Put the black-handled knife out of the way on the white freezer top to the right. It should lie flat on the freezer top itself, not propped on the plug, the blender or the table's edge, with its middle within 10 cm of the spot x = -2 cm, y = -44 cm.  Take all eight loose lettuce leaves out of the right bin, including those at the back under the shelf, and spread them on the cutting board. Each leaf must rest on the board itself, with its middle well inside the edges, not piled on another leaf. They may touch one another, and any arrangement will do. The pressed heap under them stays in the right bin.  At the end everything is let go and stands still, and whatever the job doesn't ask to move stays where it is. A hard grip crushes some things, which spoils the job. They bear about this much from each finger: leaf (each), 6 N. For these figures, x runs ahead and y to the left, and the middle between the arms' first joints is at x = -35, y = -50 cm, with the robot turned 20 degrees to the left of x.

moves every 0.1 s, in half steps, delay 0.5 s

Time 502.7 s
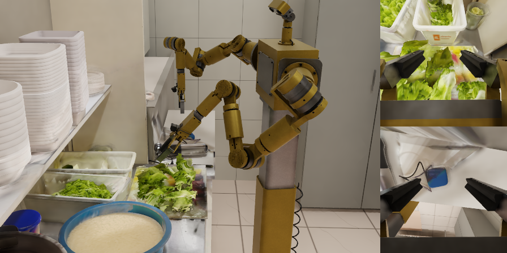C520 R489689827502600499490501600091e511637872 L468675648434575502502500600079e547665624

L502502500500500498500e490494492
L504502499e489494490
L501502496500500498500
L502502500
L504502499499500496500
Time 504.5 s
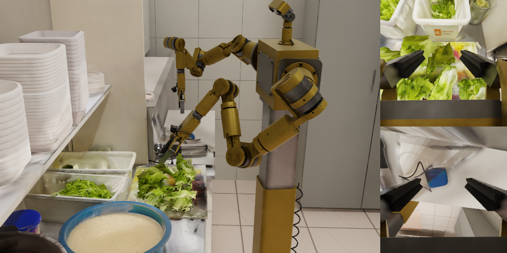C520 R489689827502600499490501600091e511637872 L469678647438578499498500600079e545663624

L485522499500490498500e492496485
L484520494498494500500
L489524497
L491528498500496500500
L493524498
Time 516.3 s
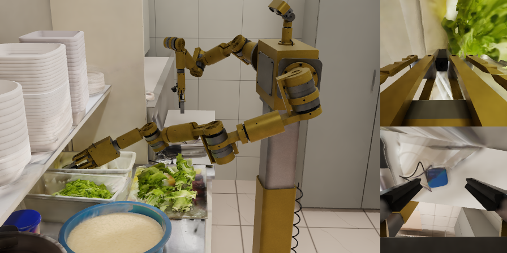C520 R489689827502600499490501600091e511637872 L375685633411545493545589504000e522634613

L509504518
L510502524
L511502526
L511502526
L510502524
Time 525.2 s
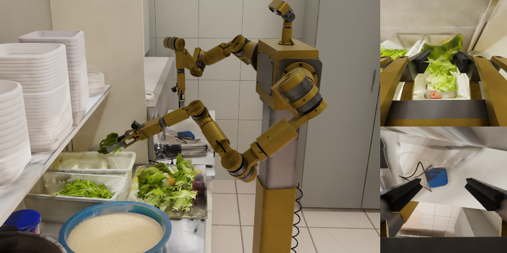C520 R489689827502600499490501600091e511637872 L421664651410543503503500600049e539658601

L524502515
L521502511
L522500513
L524500515
L525500517
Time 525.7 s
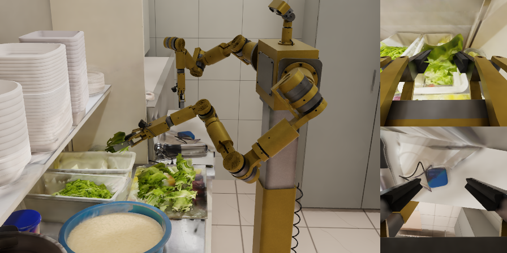C520 R489689827502600499490501600091e511637872 L427664654410543503503500600049e541660603

L524502515
L524502515
L527502516
L527500516502498500500
L520500514
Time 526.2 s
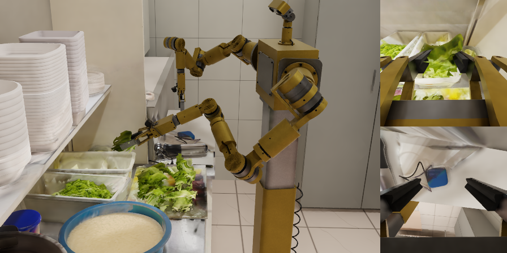C520 R489689827502600499490501600091e511637872 L433664657410543503503501600049e543662605

L520500516
L524500515
L527500516
L526502514
L524502515
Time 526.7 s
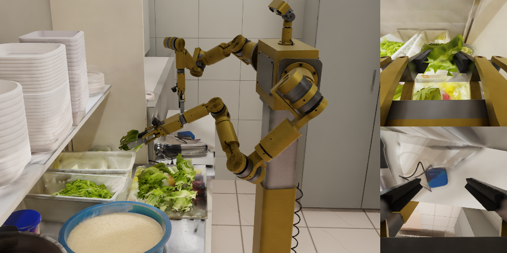C520 R489689827502600499490501600091e511637872 L440665661410543502502500600049e545664608

L525500517
L527500516
L522500513
L520506514
L522508513e521512518
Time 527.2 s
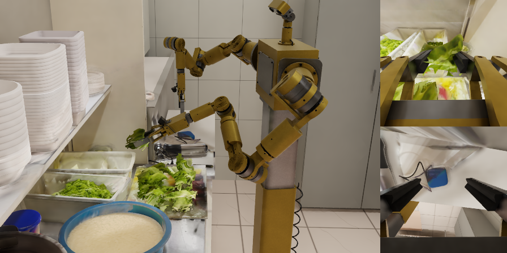C520 R489689827502600499490501600091e511637872 L446665664410543502502500600049e547665612

L524510513e523514519
L527512516
L526512514
L524510515
L524510515
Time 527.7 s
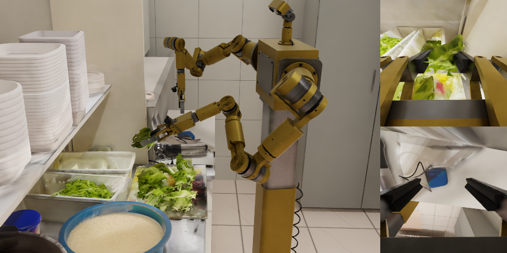C520 R489689827502600499490501600091e511637872 L452665667410543502502500600049e549667615

L517508510
L510516506
L505524503
L505530503
L506530501
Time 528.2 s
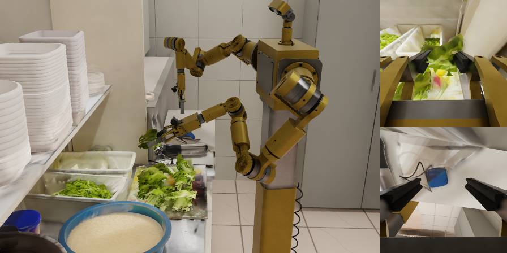C520 R489689827502600499490501600091e511637872 L458667670410543502502500600049e554670617

L506530501
L506530501
L506530501
L504524501
L504524499
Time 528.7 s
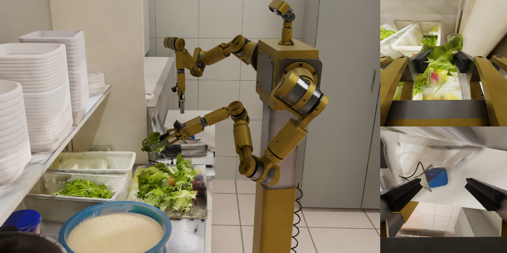C520 R489689827502600499490501600091e511637872 L460673672410543502502499600049e557672617

L502526500
L502530500
L502530500
L502530500
L502528500
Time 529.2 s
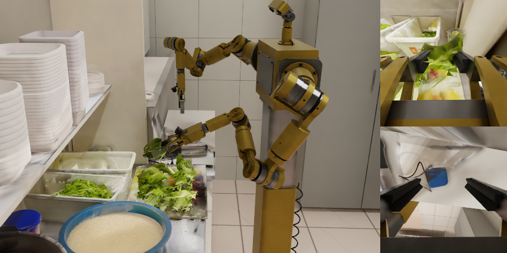C520 R489689827502600499490501600091e511637872 L461680672410543502502499600049e560674614

L502528500e518508498
L501530498
L503532497
L502530500
L500530498
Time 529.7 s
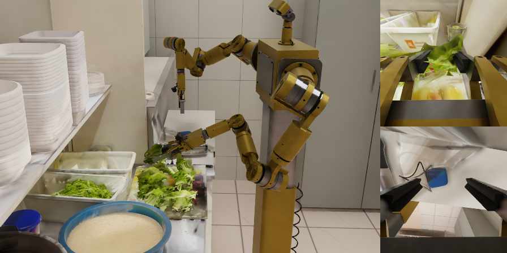C520 R489689827502600499490501600091e511637872 L462687673410543502502499600049e563675612

L500524498
L501520498
L502522500
L500514500500500498523
L500504500498500499523
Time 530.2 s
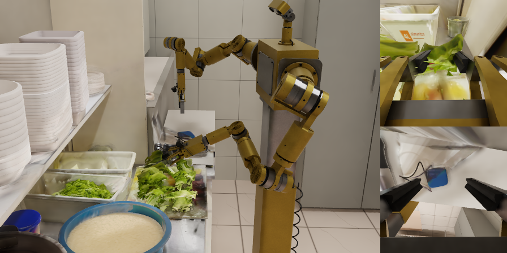C520 R489689827502600499490501600091e511637872 L462694673410543502502499600049e566677610

L500498500500500500515
hold
L500482500
L500464500
L499438502
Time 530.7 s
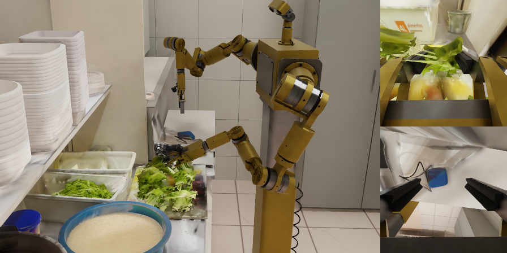C520 R489689827502600499490501600091e511637872 L462699673410544502502500600063e567677609

L499422502
L516412504
L532410504
L537412507
L537410507
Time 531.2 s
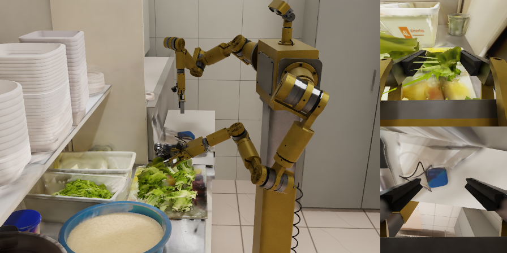C520 R489689827502600499490501600091e511637872 L462692672411545502502501600071e566676612

L537408507
L539408507
L521444509
L504480509
hold
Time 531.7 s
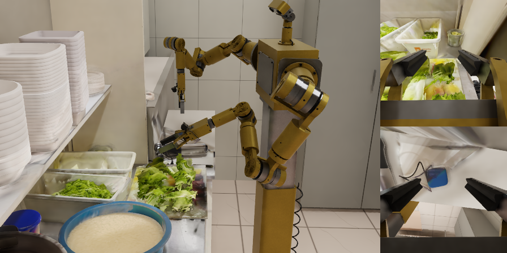C520 R489689827502600499490501600091e511637872 L470670671411545501502501600071e561673621

hold
hold
hold
hold
hold
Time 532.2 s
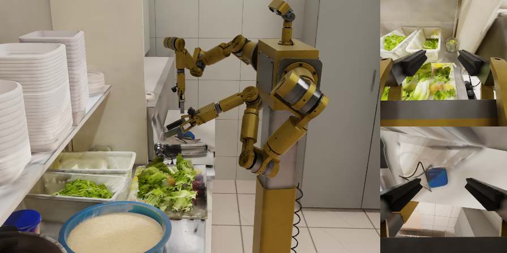C520 R489689827502600499490501600091e511637872 L474657672410544502502500600071e557669630

hold
hold
hold
hold
hold
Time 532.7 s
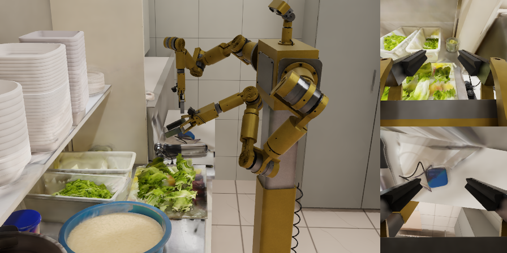C520 R489689827502600499490501600091e511637872 L474657672410544502502500600071e557669630

hold
hold
hold
hold
hold
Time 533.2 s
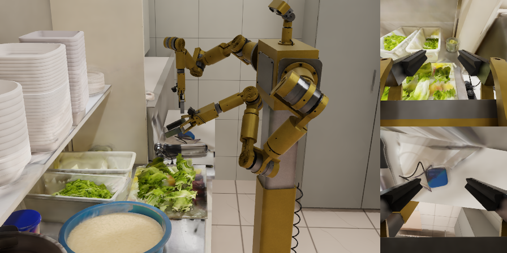C520 R489689827502600499490501600091e511637872 L474657672410544502502500600071e557669630

done
